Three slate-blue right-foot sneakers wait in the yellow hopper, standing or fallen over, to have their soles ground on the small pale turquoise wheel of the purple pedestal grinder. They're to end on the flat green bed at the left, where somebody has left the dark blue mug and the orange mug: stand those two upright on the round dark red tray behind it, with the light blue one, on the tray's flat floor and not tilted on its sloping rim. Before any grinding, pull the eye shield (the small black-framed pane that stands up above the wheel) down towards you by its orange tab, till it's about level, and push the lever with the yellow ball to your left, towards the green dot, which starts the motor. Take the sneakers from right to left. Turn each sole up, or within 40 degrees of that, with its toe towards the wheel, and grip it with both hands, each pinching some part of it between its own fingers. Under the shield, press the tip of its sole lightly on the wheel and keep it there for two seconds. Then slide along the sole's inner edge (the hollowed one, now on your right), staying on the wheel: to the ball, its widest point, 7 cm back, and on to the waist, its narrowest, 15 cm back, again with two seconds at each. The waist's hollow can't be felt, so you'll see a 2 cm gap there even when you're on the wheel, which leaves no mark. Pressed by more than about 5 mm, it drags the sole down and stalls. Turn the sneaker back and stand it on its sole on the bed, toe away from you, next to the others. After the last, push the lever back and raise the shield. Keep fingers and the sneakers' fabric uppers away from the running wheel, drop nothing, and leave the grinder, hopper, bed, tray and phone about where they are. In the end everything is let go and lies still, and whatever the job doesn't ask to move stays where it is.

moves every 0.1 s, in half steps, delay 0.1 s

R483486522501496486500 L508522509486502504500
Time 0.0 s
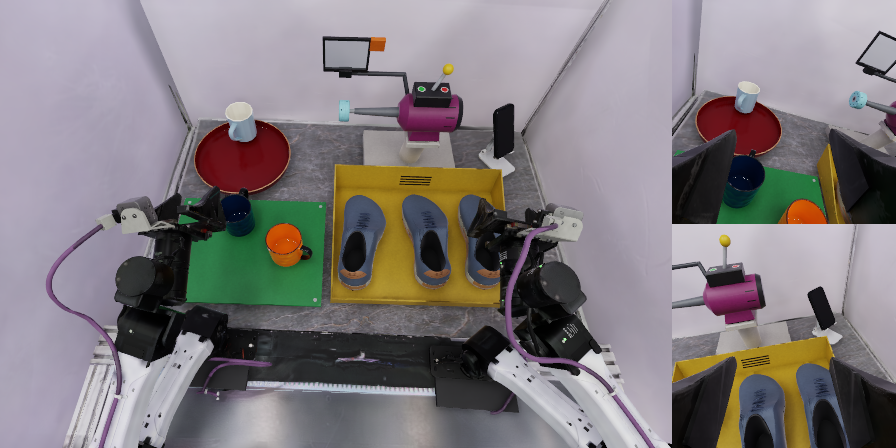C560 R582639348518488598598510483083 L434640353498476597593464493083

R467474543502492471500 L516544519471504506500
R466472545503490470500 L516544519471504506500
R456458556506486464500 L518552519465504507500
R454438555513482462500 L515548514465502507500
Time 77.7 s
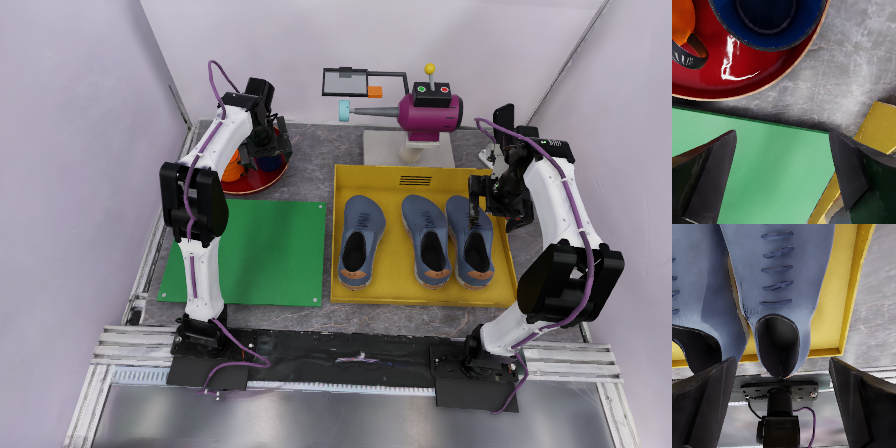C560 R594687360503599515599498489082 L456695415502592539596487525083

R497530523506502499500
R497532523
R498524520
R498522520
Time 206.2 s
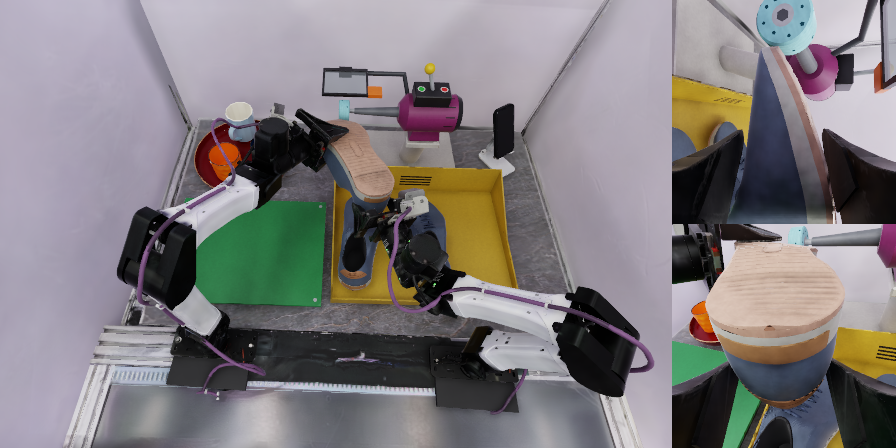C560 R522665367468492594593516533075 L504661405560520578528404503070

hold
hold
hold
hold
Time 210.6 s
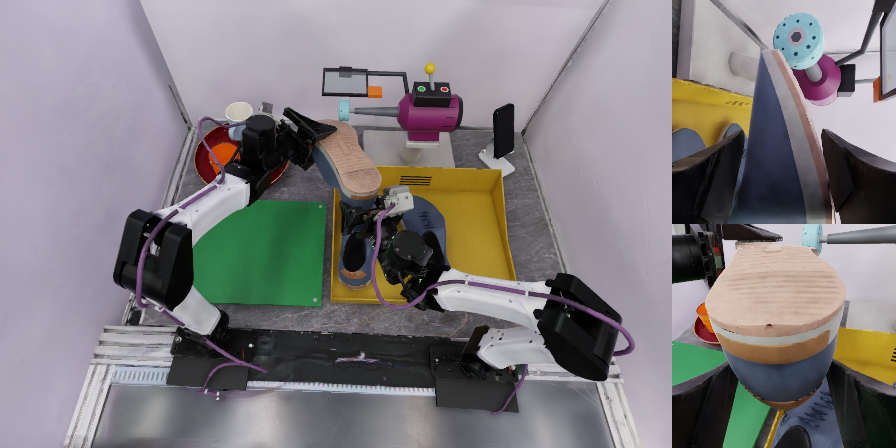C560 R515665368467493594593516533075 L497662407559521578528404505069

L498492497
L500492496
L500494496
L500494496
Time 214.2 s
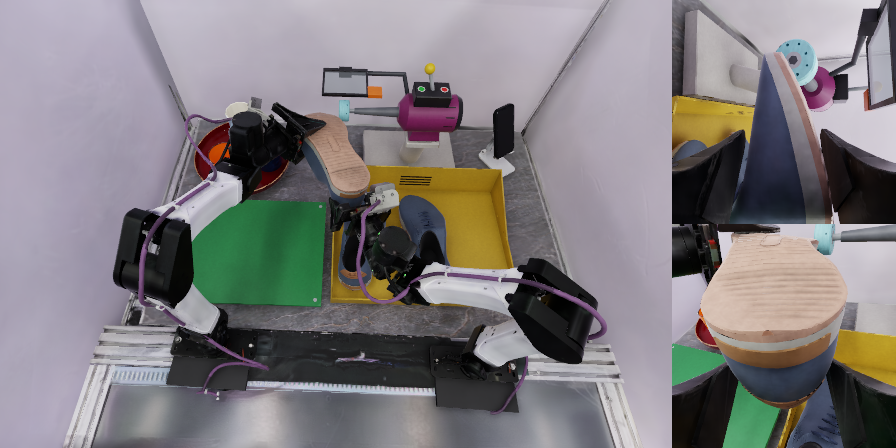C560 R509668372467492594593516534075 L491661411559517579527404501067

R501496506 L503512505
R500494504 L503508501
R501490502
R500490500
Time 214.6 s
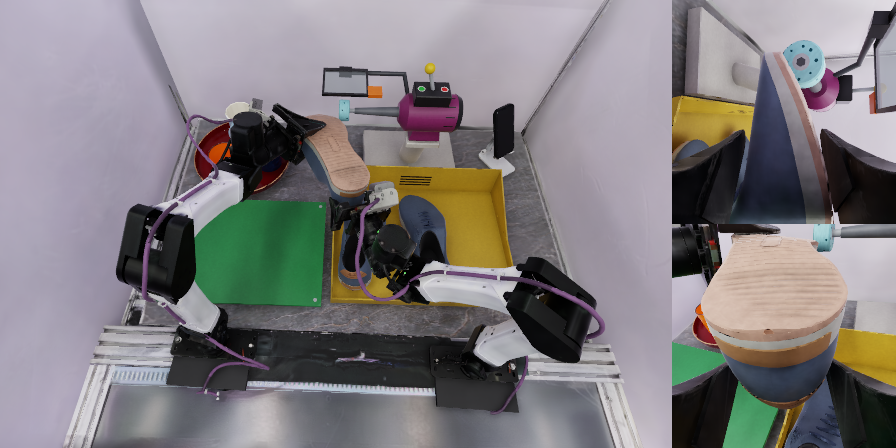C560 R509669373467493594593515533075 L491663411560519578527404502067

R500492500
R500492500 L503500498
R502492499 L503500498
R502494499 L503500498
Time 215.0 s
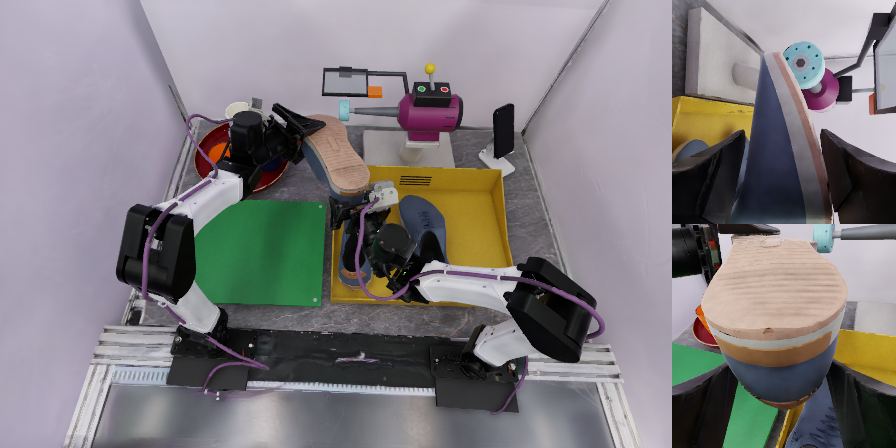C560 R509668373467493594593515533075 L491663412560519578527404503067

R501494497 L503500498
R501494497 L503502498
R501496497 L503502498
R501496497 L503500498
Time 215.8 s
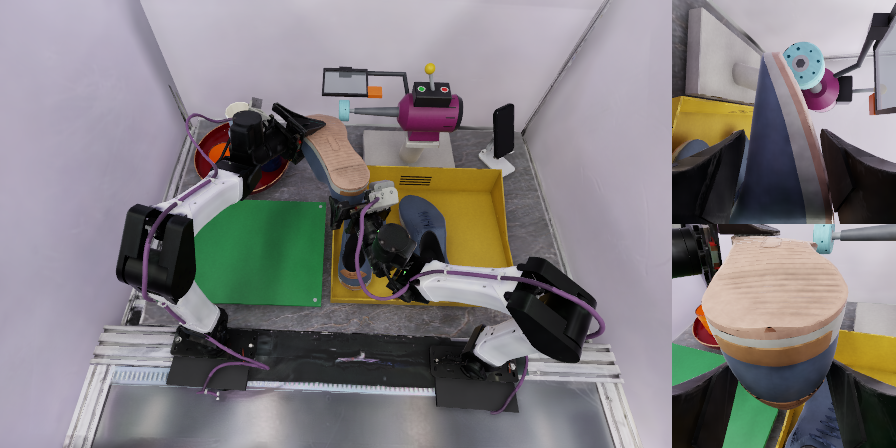C560 R509668373467493594593515533075 L491662412560519578527404503067

R499496498 L503502498
hold
hold
hold
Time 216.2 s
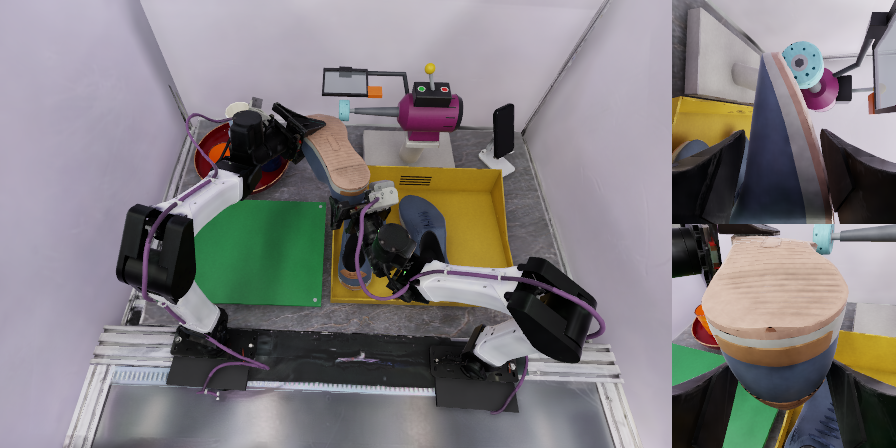C560 R509668373467493594593514533075 L491662412560519578527404502067

hold
hold
hold
hold
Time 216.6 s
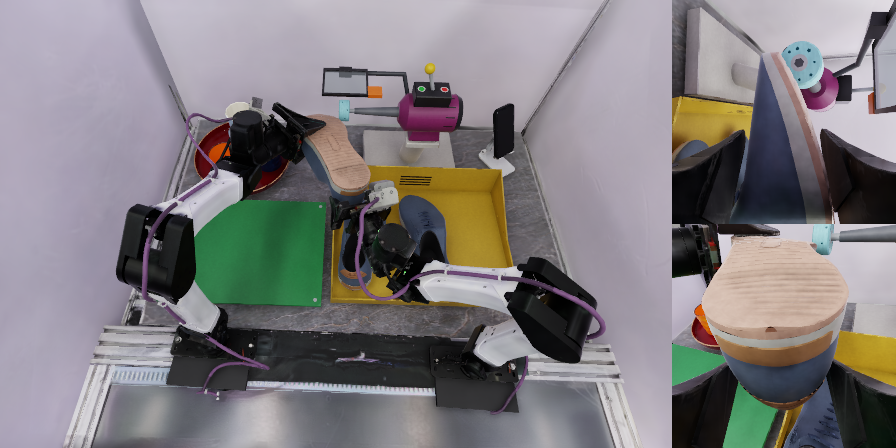C560 R509668373468493594593514533075 L491662412560519578527404502067

hold
R498500504 L499504503
R495502508 L497506506
R493504511 L497508511
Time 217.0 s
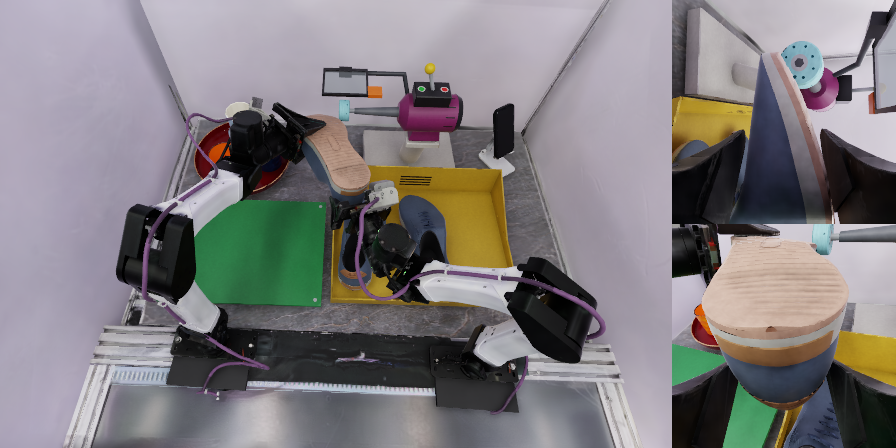C560 R509668373468493594593514533075 L491662412560519578527404502067

R491506517 L495510515
R490506518 L492510518
R487506522 L491508519
R484502521 L488502519
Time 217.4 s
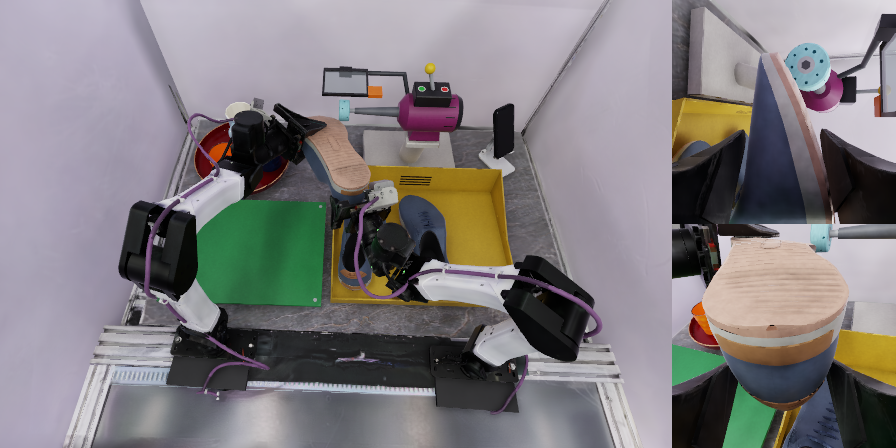C560 R510669374468493595594514532075 L491664413560520577528404503067

R483500522 L486498520
R483500522 L486498520
R484500521 L488498519
R484500521 L488500519
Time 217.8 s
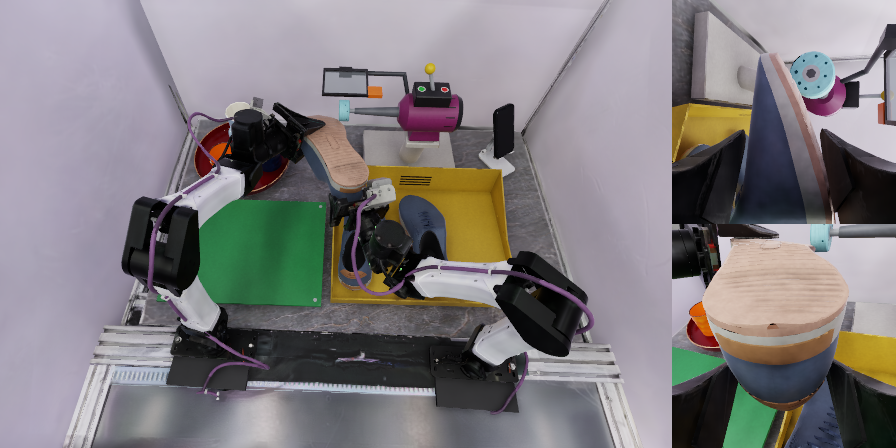C560 R509670376469493595594514532075 L490665415560520577528404504067

R484500521 L488498519
R483500522 L488498519
R483500522 L488498519
R484500516 L489496516
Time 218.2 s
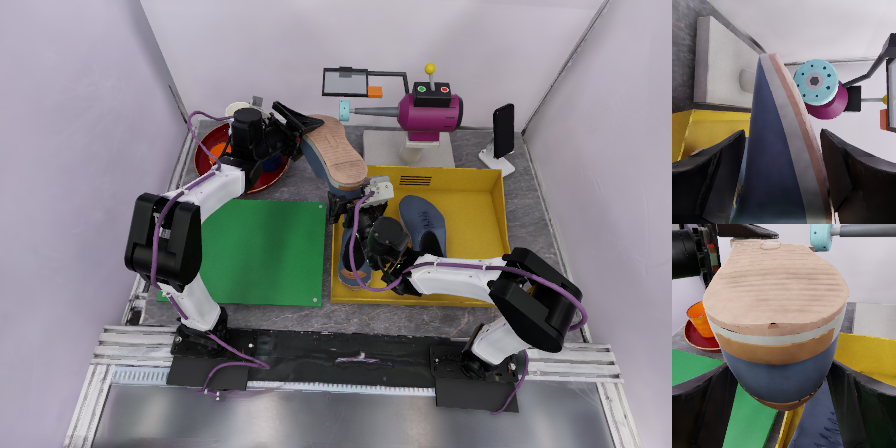C560 R508671378469493595594514532075 L490666417560520577528404504067

R487498513 L490496511
R487496510 L492494507
R488496507 L492492507
R488496507 L492494507
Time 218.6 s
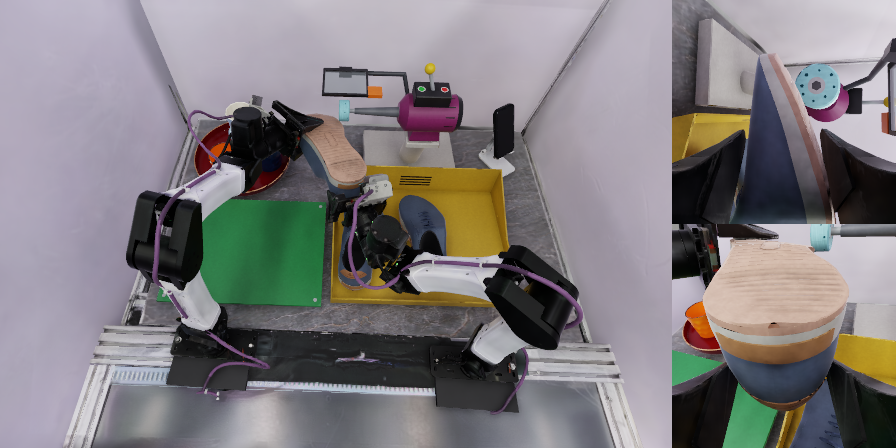C560 R508671379469493595594514532075 L489667418560520577528404503067

R488496507 L493494504
R491496505 L495494503
R492496502 L498496501
R494496501
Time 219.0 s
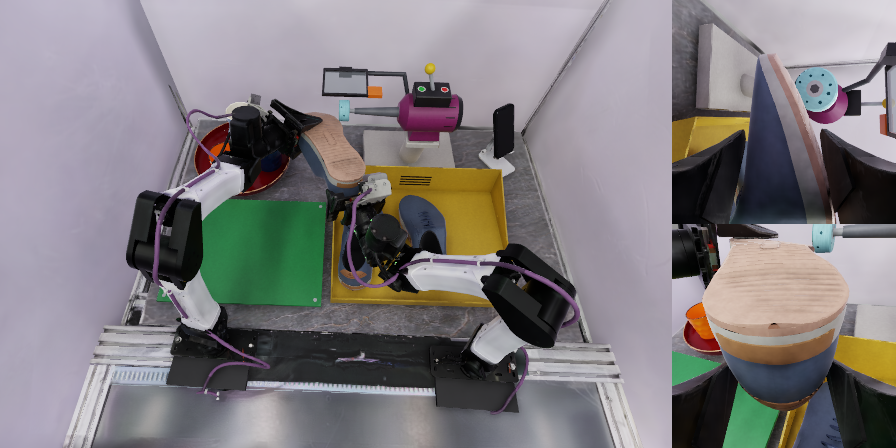C560 R507671380468493595594514532075 L488666419559519578528404503067

R494496501
R493498500
R495498499
R495498499
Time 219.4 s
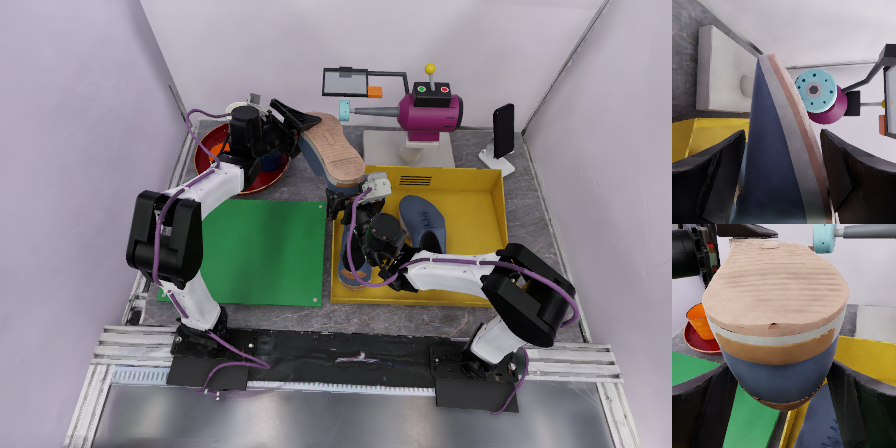C560 R507671380468493595593514532075 L488666419559519578528404502067

R495498499
R496498498
R496498498
R496498498
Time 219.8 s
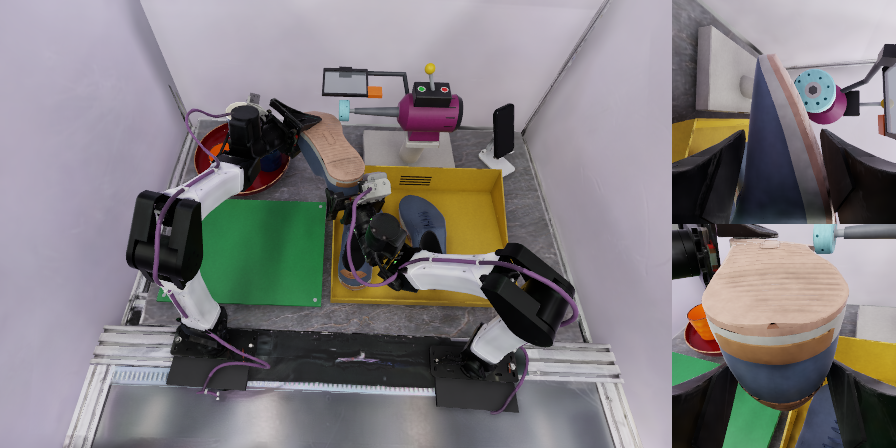C560 R507671381468493594593515533075 L488666419559519578528404502067

hold
hold
hold
hold
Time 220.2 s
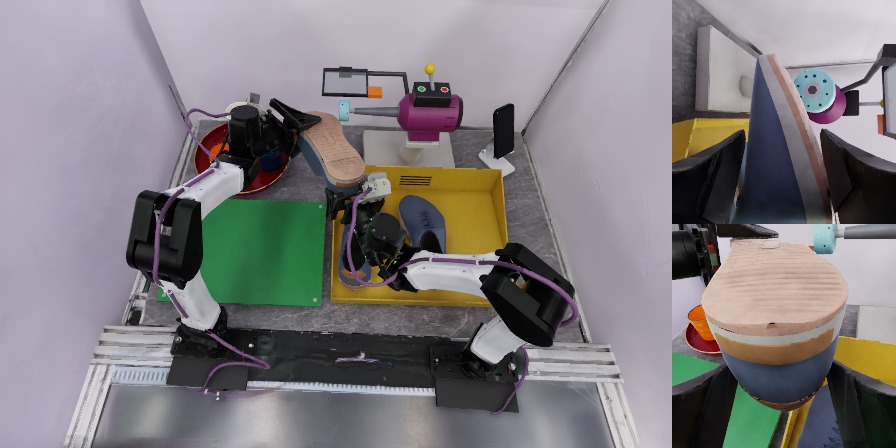C560 R507671381468492594593515533075 L488666419560519578528404502067

hold
hold
hold
hold
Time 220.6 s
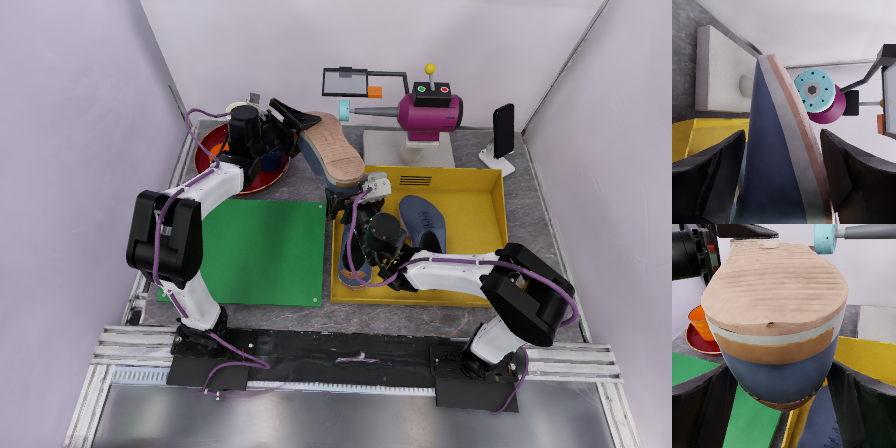C560 R507671381468492594593515533075 L488666419560519578528404502067

hold
hold
R498500501 L503502501
R499502503 L504502502
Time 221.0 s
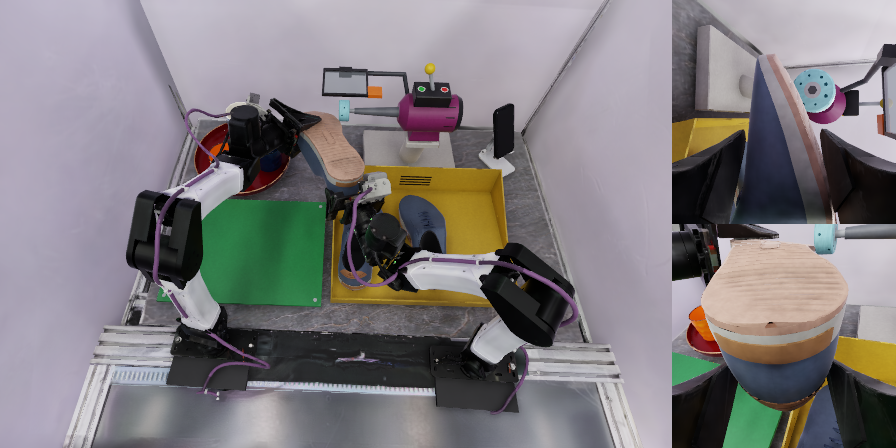C560 R507671381468492594593515533075 L488666419560519578528404502067

L504502502
hold
hold
hold
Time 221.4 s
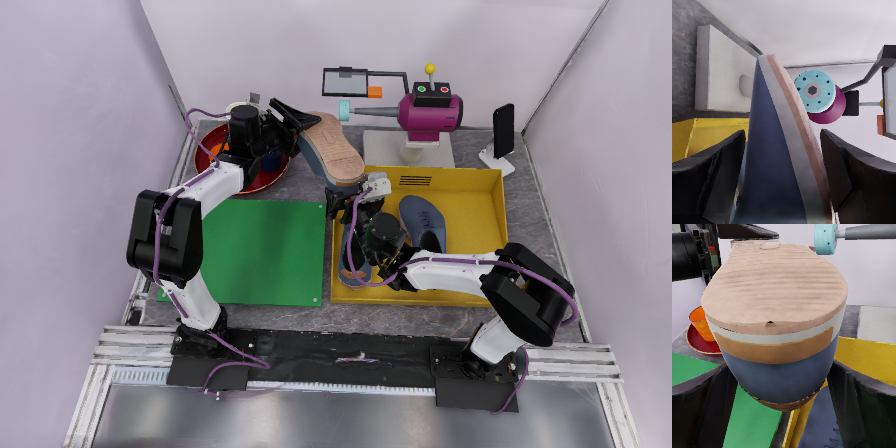C560 R507671381468492594593516533075 L488666419560519578528404502067

hold
hold
hold
hold
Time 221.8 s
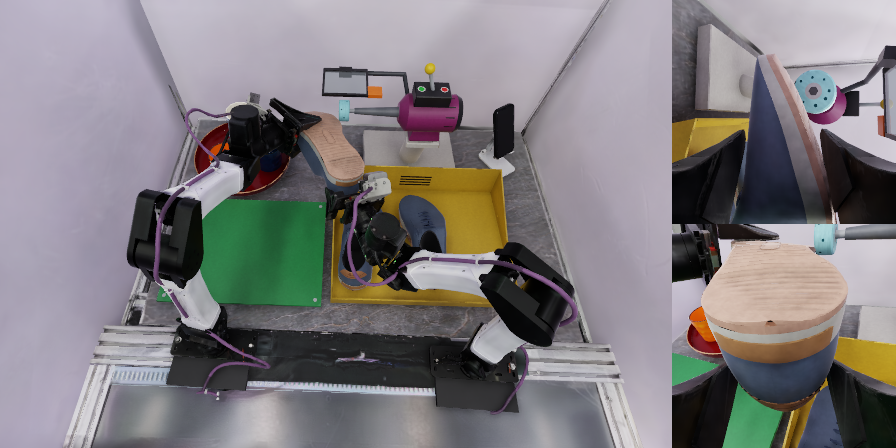C560 R507671381468492594593516533075 L488666419560519578527404502067

hold
hold
hold
R501502502 L503498501
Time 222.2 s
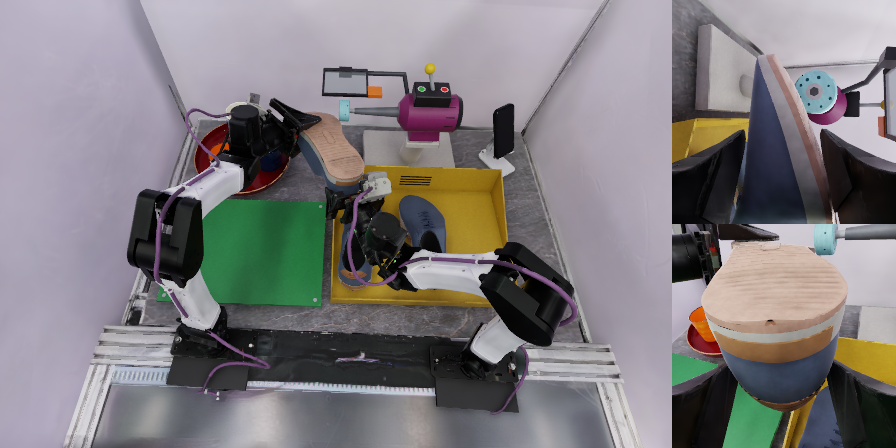C560 R507671381468492594593516533075 L488666419560519578527404503067

R499502503 L501500502
hold
hold
hold
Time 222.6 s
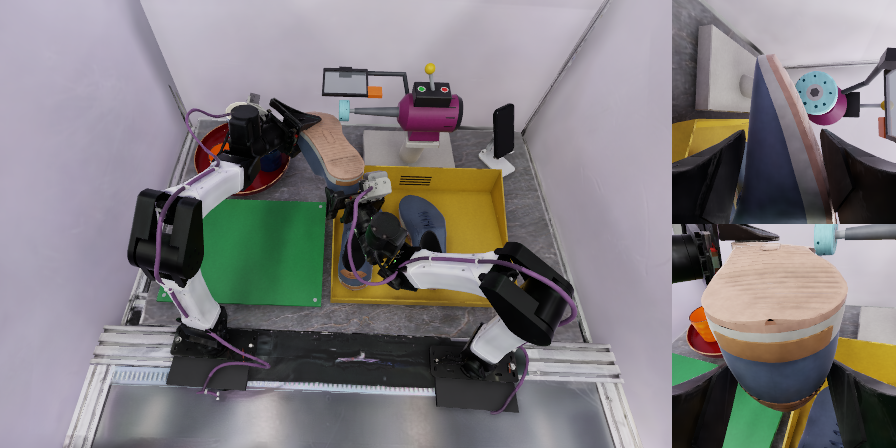C560 R507671381468492594593516533075 L488666420560519578527404503067

hold
hold
L502496499
L502496499
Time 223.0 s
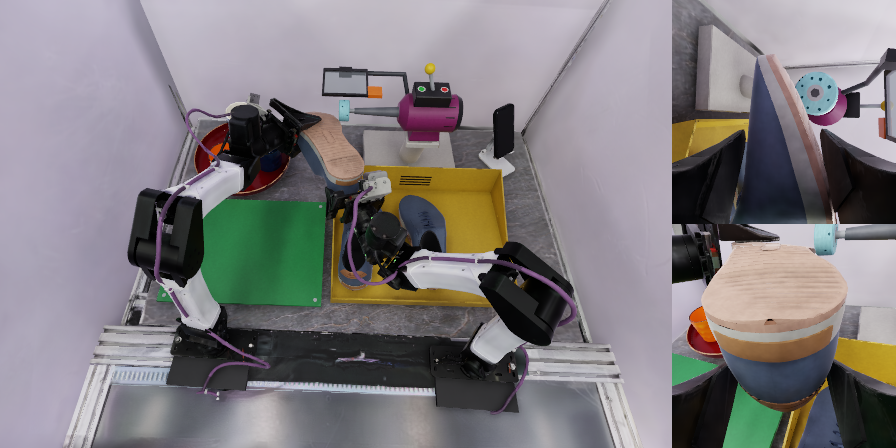C560 R507671381468492594593516533075 L488667420560519578527404503067

L503496498
L503496498
L503498498
hold
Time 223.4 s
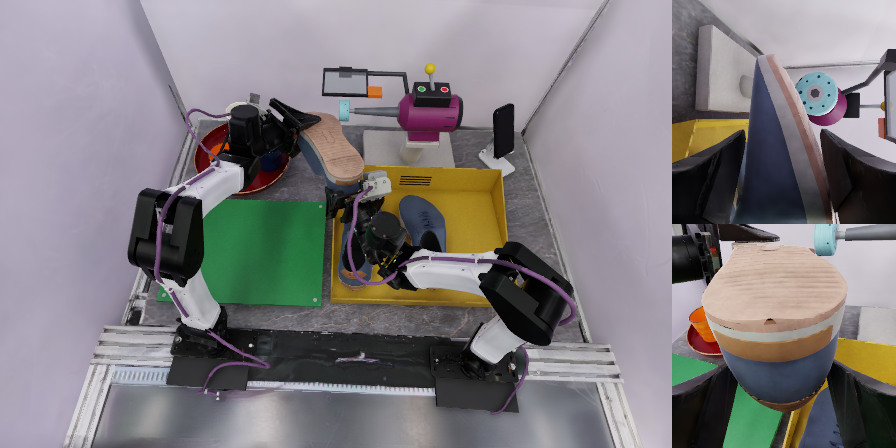C560 R507671381468492594593516533075 L488666420560519578527404503067

L503498498
L503498498
L503498498
hold
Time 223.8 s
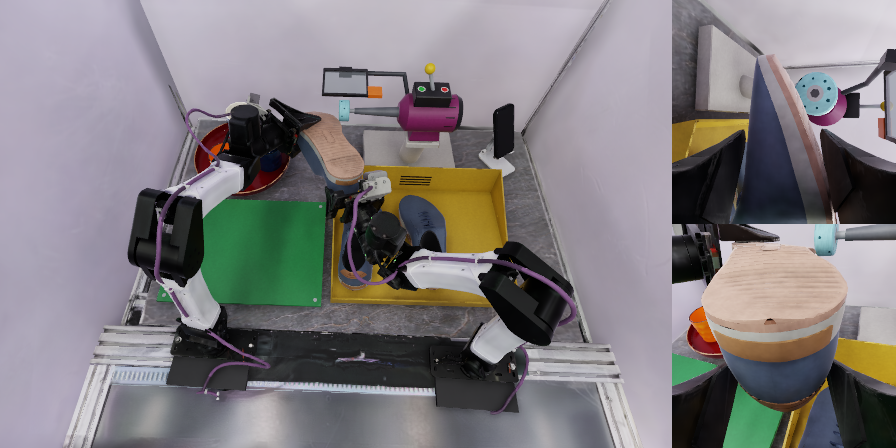C560 R507671381468492594593516533075 L488666420560519578527404503067

L503498498
L503498498
L503496498
L503498498
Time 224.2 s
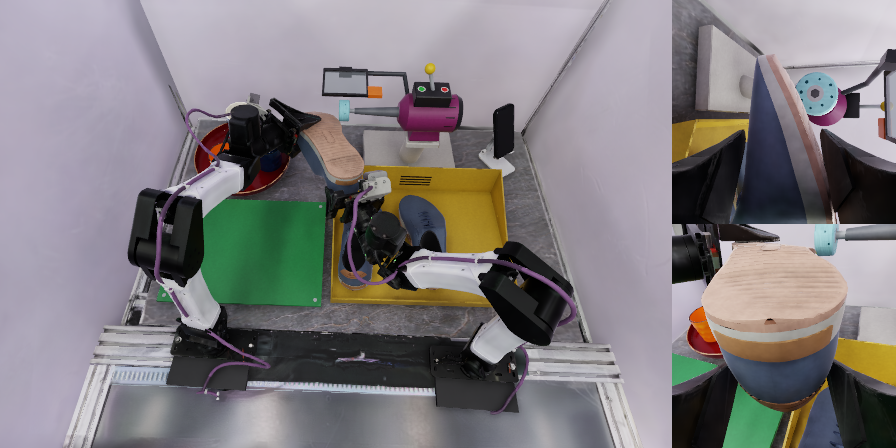C560 R507671381468492594593516533075 L488666420560519578527404503067

L503498498
R501504502 L503498501
R501504502
R501504502
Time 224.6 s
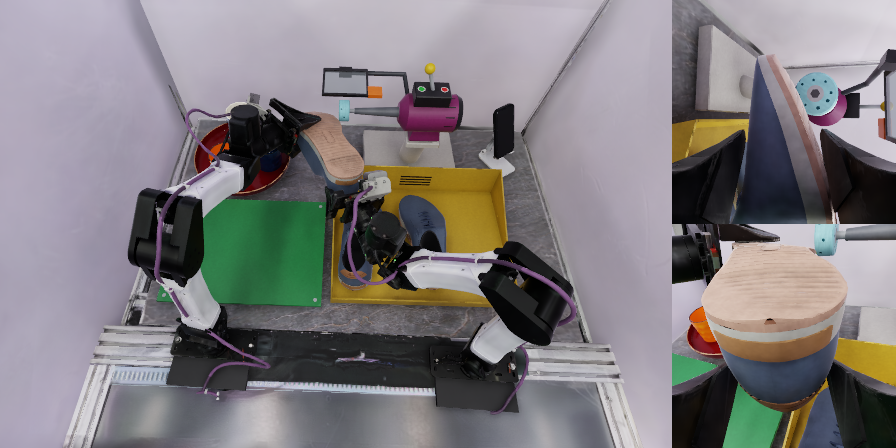C560 R506671381468492594593516533075 L488667420560519578527404503067

hold
L503496501
L503496501
L503496501
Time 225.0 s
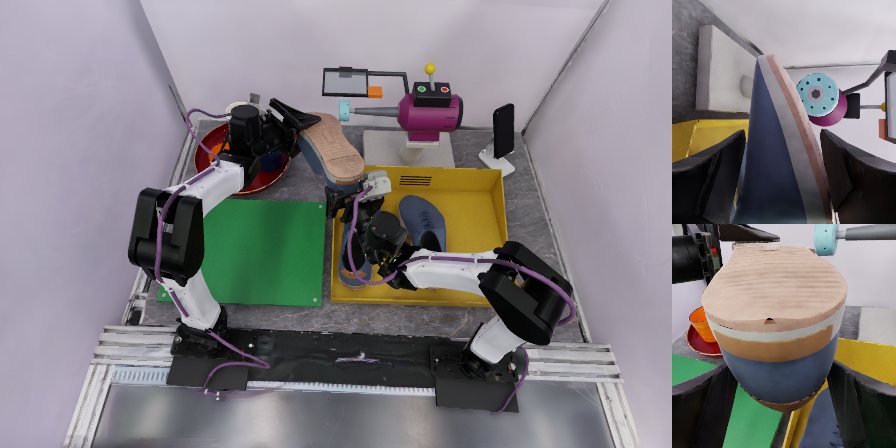C560 R507671382467492594593516533075 L488667420560520578527404504067

L503496501
L502496499
L502496499
L502496499
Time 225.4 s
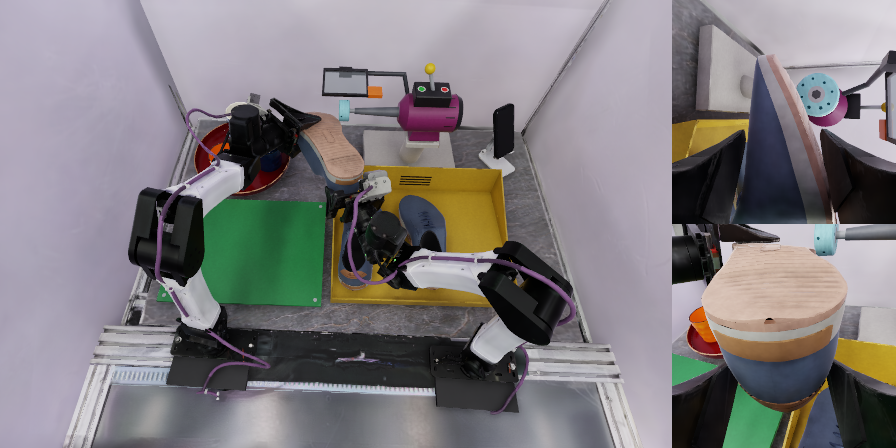C560 R507671382468492594593516533075 L488667420560520578527404504067

L502496499
L502496499
L502496499
L502496499
L502496499
L502496499
L502496499
L502496499
L502496499
L502496499
L502496499
R501502502 L503496501
R499504503 L501496502
R499502503 L501496502
L503496501
L503494501
L503494501
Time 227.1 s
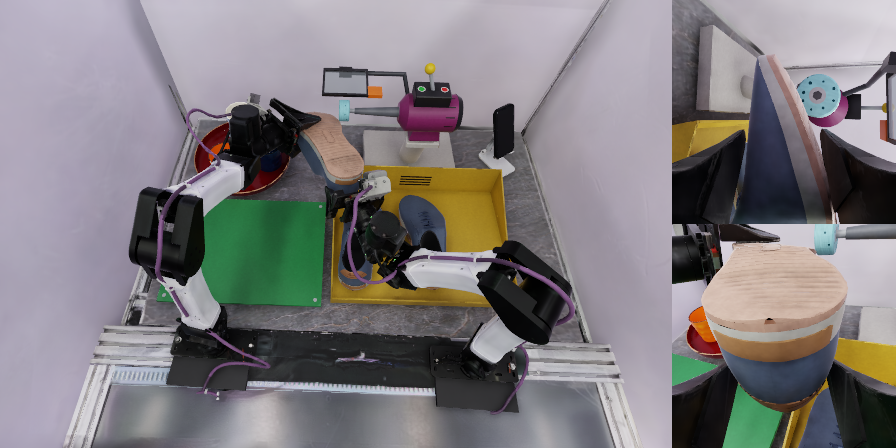C560 R506671382467492594593516533075 L488667420560520578527404504067

L503494501
L503494501
L502494499
L502494499
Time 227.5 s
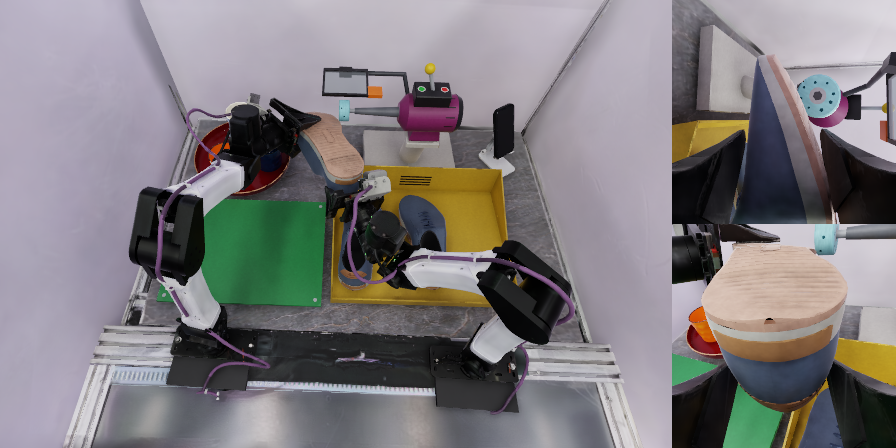C560 R506671382467492594593516533075 L488667421560520578527404504067

L502494499
L502494499
L502494499
L502494499
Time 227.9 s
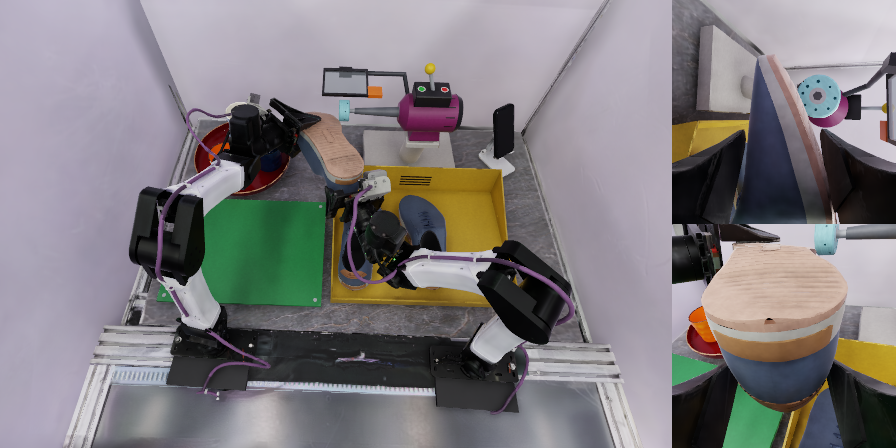C560 R506671382467492594593516533075 L488667421560520578527404504067

L502494499
L503494498
L503494498
L503494498
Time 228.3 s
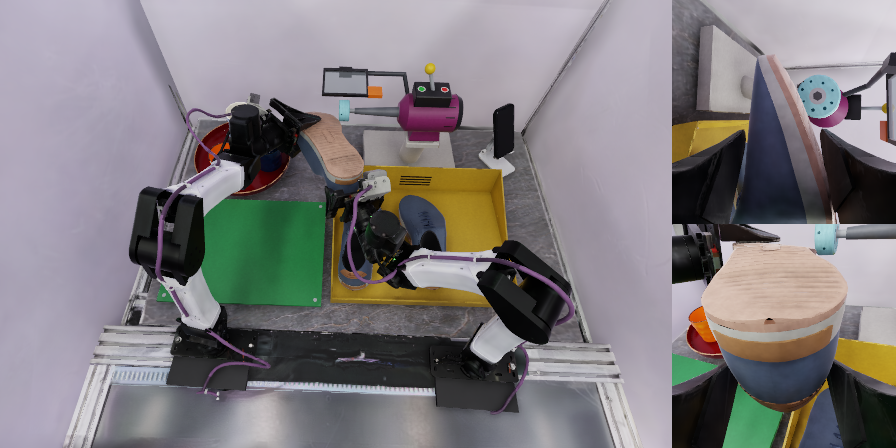C560 R506671382467492594593516534075 L488667421560520578527404504067

L502494499
L502494499
L503494498
L503494498
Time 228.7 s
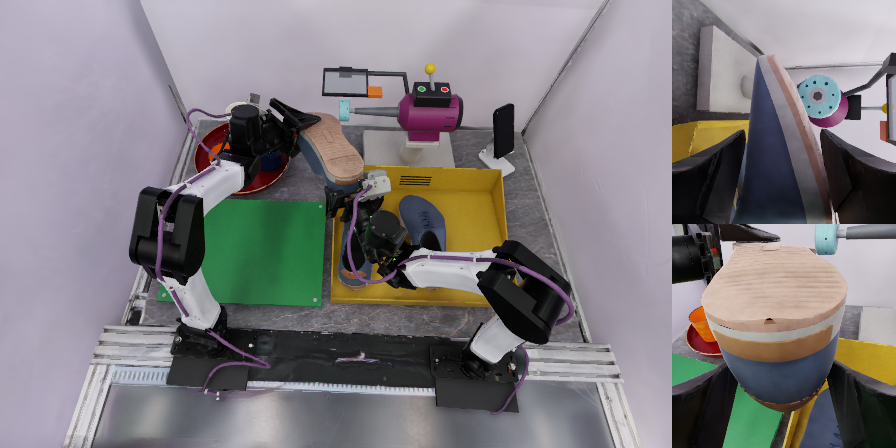C560 R506671382467492594593516534075 L488667421560520578527404504067

L503494498
L503494498
L503494498
L503494498
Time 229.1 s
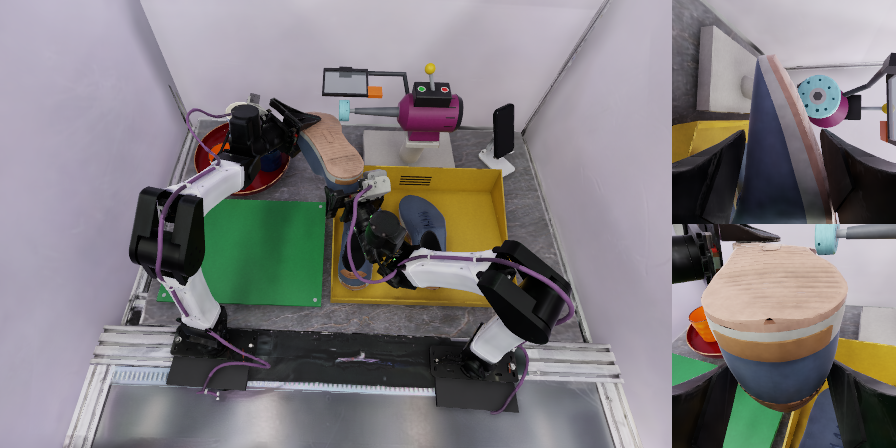C560 R506671382467492594593516534075 L488667421560520578527404504067

L503494498
L503494498
L503494498
L503494498
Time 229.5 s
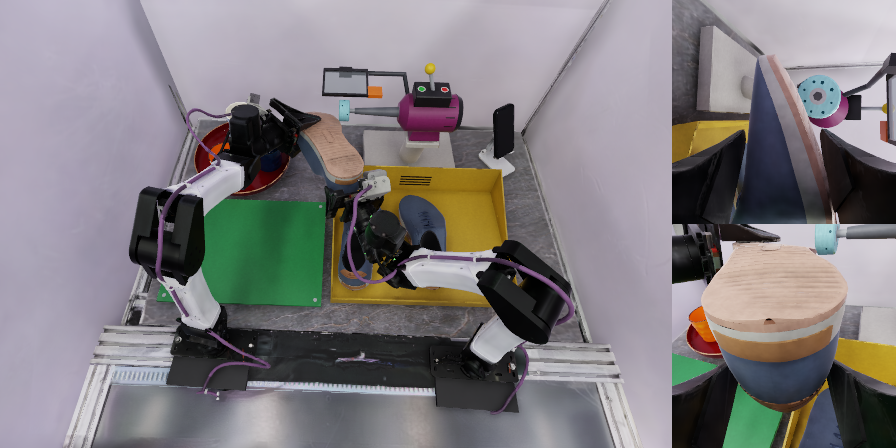C560 R506671382467492594593516534075 L488667421560520578527404504067

L503494498
L503494498
L503494498
L503494498
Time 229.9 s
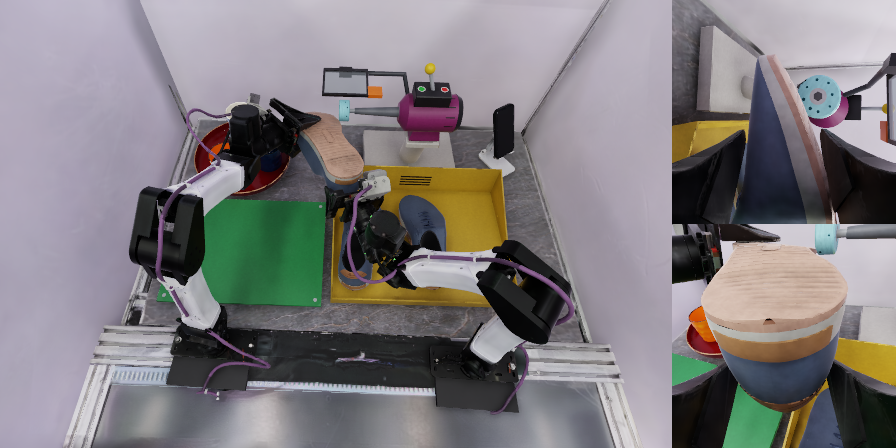C560 R506671382467492594593516534075 L488667421560520578527404504067

L503494498
L503494498
L503494498
L503494498
L503492498
L503494498
L503492498
L503494498
L503492498
L503492498
R502500499 L503492498
L503492498
L503492498
L503492498
L503492498
L503492498
L503492498
L503492498
L503492498
L503492498
L503492498
L503492498
L503492498
L503492498
L503492498
L503492498
L503492498
L503492498
L503492498
L503492498
L503492498
L503492498
R503500498 L503492498
L503492498
L503492498
L503492498
L503492498
L503492498
L503492498
L503492498
L503492498
L503492498
L503492498
L503492498
L503492498
L503492498
L503492498
L503492498
L503490498
L503492498
L503492498
L503492498
L503492498
L503492498
L503492498
R504500500 L505490497
L503492498
L503492498
L503490498
L505490497
L505490497
L503490498
L503492498
R503500498 L505492497
R503500498 L505490497
R503500498 L503490498
R503498498 L503490498
R503498498 L505490497
R503500498 L505490497
R503498498 L503490498
R503500498 L503490498
L505490497
R503500498 L503490498
R503498498 L503490498
R503498498 L503490498
R503500498 L505490497
R503500498 L505490497
R503498498 L505490497
R503498498 L505490497
R503498498 L505490497
R503500498 L505490497
R503498498 L505490497
R503498498 L503490498
R503498498 L505490497
R503498498 L505490497
R503498498 L505490497
R503498498 L503490498
R503498498 L503490498
R503498498 L505490497
R503498498 L505490497
R503498498 L503490498
R503498498 L503490498
R503498498 L505490497
R503498498 L505490497
R503498498 L505490497
R503498498 L503490498
R503498498 L503490498
R503498498 L505490497
R503498498 L505490497
R503498498 L505490497
R503498498 L505490497
R503498498 L505490497
R503498498 L505490497
R503498498 L503490498
R503498498 L505488497
R503498498 L505490497
R503498498 L505490497
R503498498 L505488497
R503498498 L505490497
R503498498 L505488497
R503498498 L505490497
R503498498 L502490496
R503498498 L505490497
R503498498 L504488495
R503498498 L504488495
R503498498 L505488497
R503498498 L503488498
R503498498 L504488495
R503498498 L504488495
R503496498 L505488497
R503498498 L505488497
R503498498 L502488496
R503498498 L504488495
R503496498 L504488495
R503498498 L504488495
R503498498 L504488495
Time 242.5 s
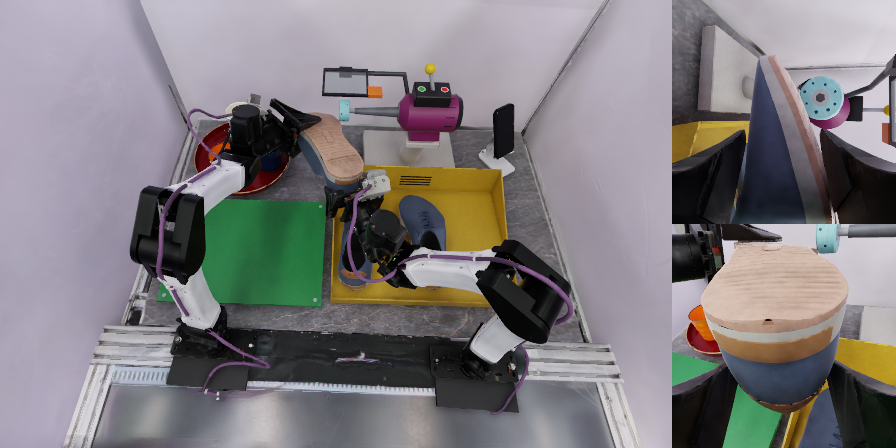C560 R506672383466493594593515534075 L488668421559521578527404505066

R503498498 L504488495
R503498498 L504488495
R503496498 L504488495
R503498498 L504488495
R503498498 L504488495
R503498498 L504488495
R503498498 L504488495
R505498497 L504488495
R505496497 L504488495
R505498497 L504488495
R503498498 L504488495
R503498498 L504488495
R505496497 L504488495
R505496497 L504488495
R505496497 L504488495
R503496498 L504488495
R505496497 L504488495
R505496497 L504488495
R505496497 L504488495
R505496497 L504488495
R503496498 L504488495
R505496497 L504488495
R505496497 L504488495
R505496497 L504488495
R505496497 L504488495
R505496497 L504488495
R505496497 L504488495
R505496497 L504488495
R505496497 L502488496
R505496497 L504488495
R505496497 L504488495
R505496497 L504488495
R505496497 L504488495
R505496497 L504488495
R505496497 L504488495
R505496497 L504488495
R505496497 L504488495
R505496497 L504488495
R505496497 L504488495
R505496497 L504488495
R505496497 L504488495
R505496497 L504488495
R505496497 L504488495
R505496497 L504488495
R505496497 L504488495
R505496497 L504488495
R505496497 L502488496
R505496497 L504488495
R505496497 L504486495
R505496497 L502488496
R505496497 L504488495
R505496497 L504488495
R505496497 L504488495
R505496497 L504488495
R505496497 L504488495
R505496497 L502488496
R505496497 L504488495
R505496497 L504488495
R505496497 L504488495
R505496497 L502488496
R505496497 L502486496
R505496497 L504486495
R505496497 L504488495
R505496497 L504488495
R505496497 L502488496
R505496497 L504486495
R505496497 L504488495
R505496497 L504488495
R505496497 L502488496
R505496497 L504486495
R505496497 L504488495
R505496497 L504488495
R505496497 L504486495
R504496502 L503488501
R501496506 L500488504
R499498510 L498488508
R499498514 L496490514505502501490
R498498515 L496488514505502501490
R498496515 L495486515507502500490
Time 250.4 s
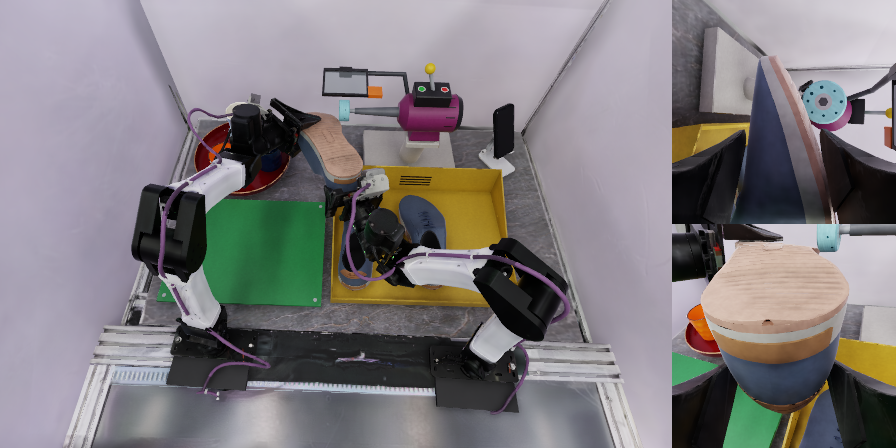C560 R506672384467493594593515534075 L488669422559521578527404506066

R496494516 L494484513507502500490
R495492515 L491482512508502502490
R495492515 L491482512508502502490
R496492516 L491480512508502502490
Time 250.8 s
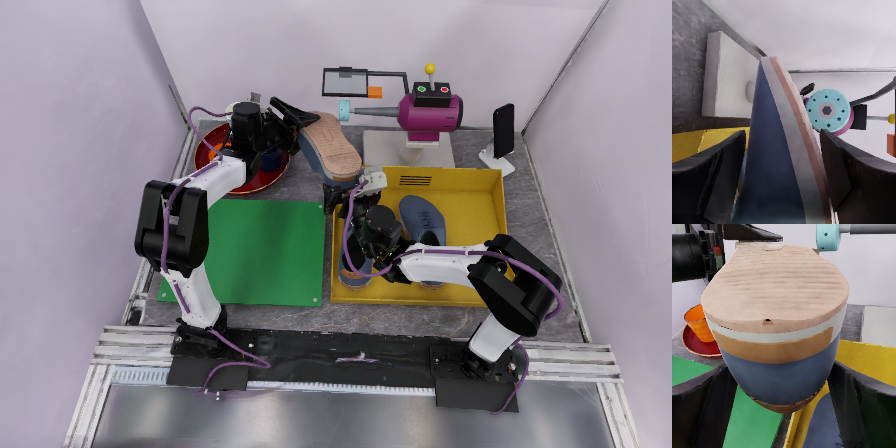C560 R505673386467493594593516534075 L487670425559522578527404507066

R496492516 L494482513507504500490
R498494515 L494484513507504500490
R498494515 L495484512507504500490
R496494514 L494484510507504500490
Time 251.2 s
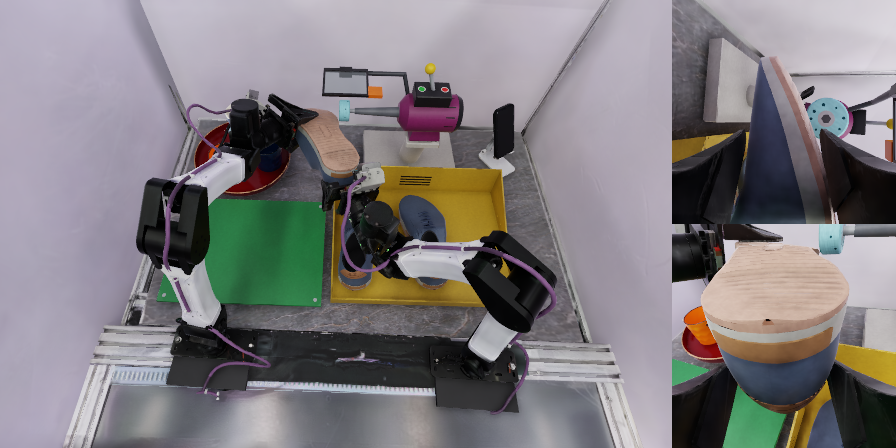C560 R504673388467493594593516534075 L486670427558522578527404507066

R496494514 L495482512507504500490
R496494514 L495484512507504500490
R499494510 L497484506507504500490
R501494506 L499484503507504500490
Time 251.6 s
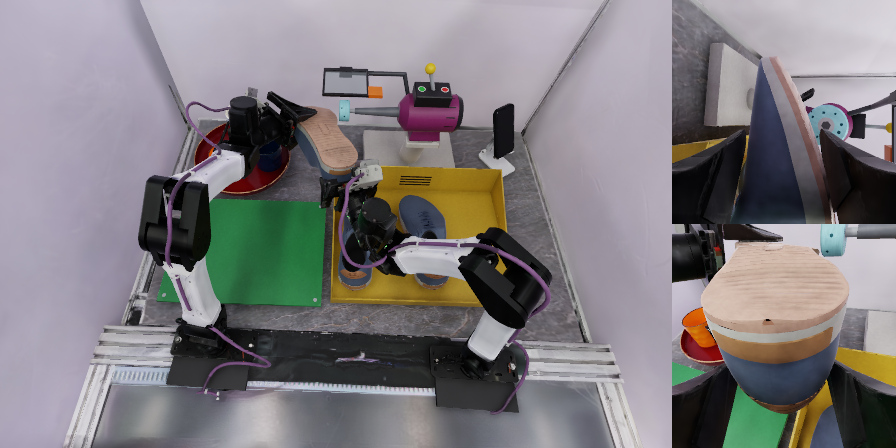C560 R503673390467493594593516534075 L485670429558522578527404507066

R501494502 L499482498507504500490
R503494501 L499482498507504500490
R503494501 L499484498507504500490
R503494501 L501484497507504500490
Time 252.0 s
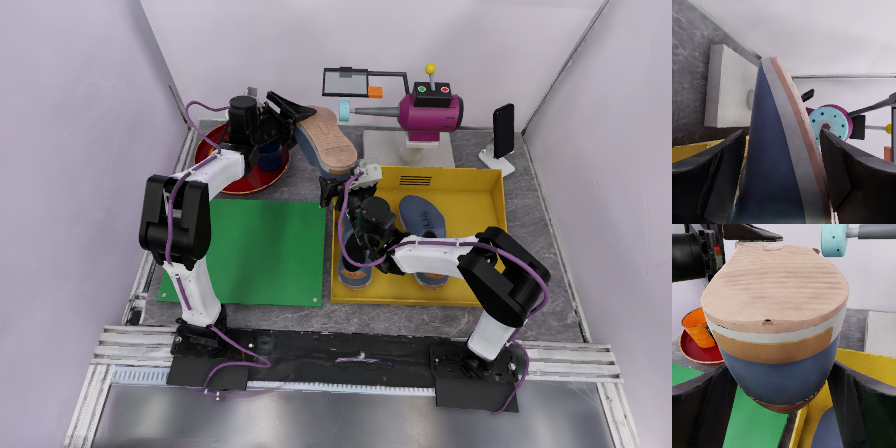C560 R503673391467493594593515534075 L485670429558522578527404506066

R503494501 L501484497507504500490
R503494501 L501484497507504500490
R503494501 L501486497507504500490
R503494501 L501486497507504500490
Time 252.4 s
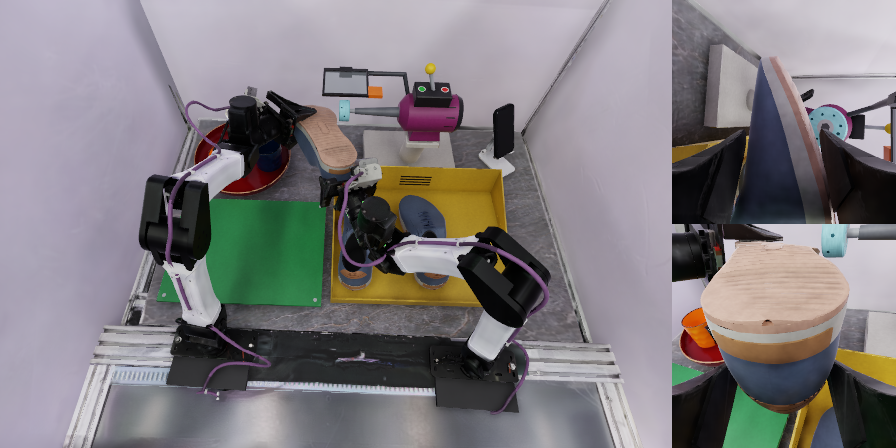C560 R503673391467493594593515534075 L485669429558521578527404506066

R503494501 L501486497507504500490
R503496501 L501486497505504501490
R503496501 L501486497505504501490
R504496500 L501486497505504501490
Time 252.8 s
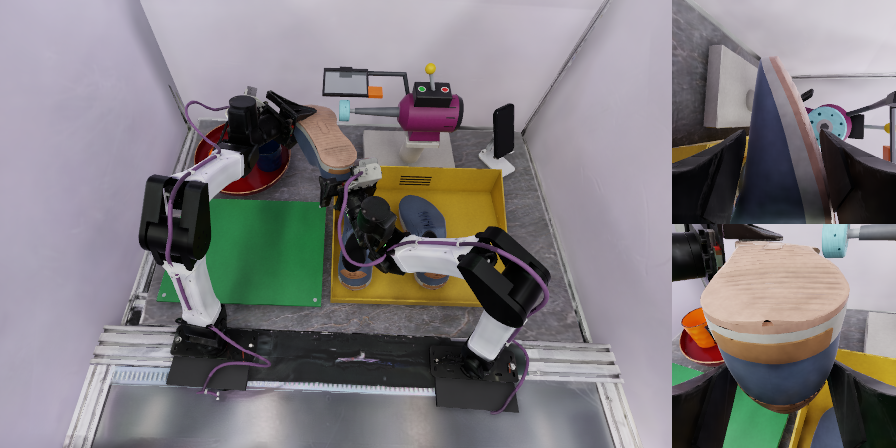C560 R503673391467493594593515534075 L485669429558521578527404506066

R504496500 L501488497505504501490
R504496500 L501488497505504501490
R504496500 L501488497505504501490
R504496500 L501488497505504501490
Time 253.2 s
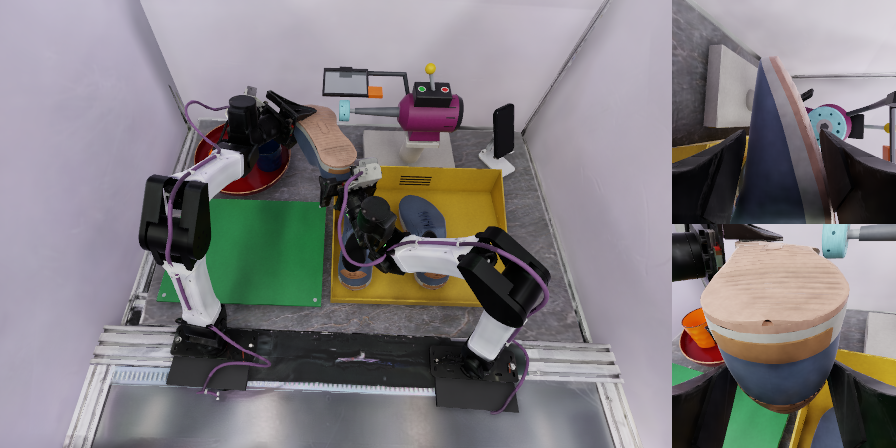C560 R503673391467493594593515534075 L485669429559521578527404506066

R504496500 L501488497505504501490
R504498500 L501488497505504501490
R504498500 L501488497505504501490
R504498500 L501490497505502501490
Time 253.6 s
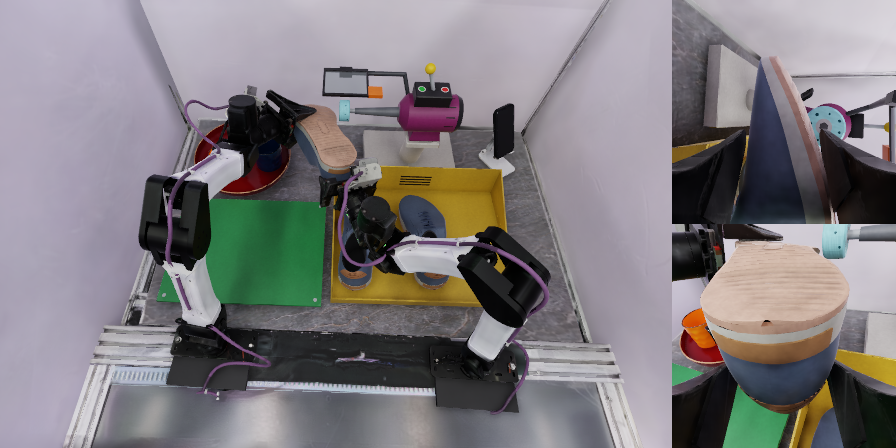C560 R503673391466493594593515534075 L485669429559521578527404505066

R504498500 L501490497
R504498500 L502490499
R504498500 L501492497
R504498500 L502492499
